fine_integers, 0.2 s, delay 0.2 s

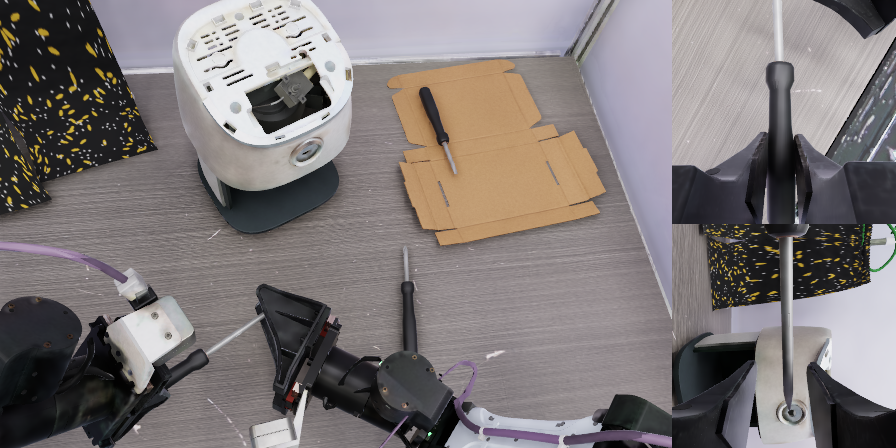R 254 30 196, 45 89 1, 4 -3 100, 36. L 165 135 214, 42 -60 -68, -82 -58 1, 20. Camera -2 2 866, 47 -7 -88, -3 -100 7
25372,3043,19622,5204,19619,20008,3550,16487,13522,21388,22932,-11824,9988,2008

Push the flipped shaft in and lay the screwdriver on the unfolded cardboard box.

24728,2709,19711,4887,19719,20157,3646,16488,13522,21389,22932,-11824,9989,0
